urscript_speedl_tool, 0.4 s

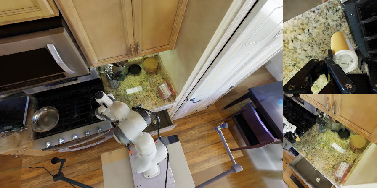R -313 1253 467, 1 99 10, -99 0 16, 48. Camera 1400, 0 90 44, 100 0 0

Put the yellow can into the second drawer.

speedl(in_tool([-0.003, 0.000, -0.001, 0.00, 0.00, 0.00]), a=5)
rq_move(230)
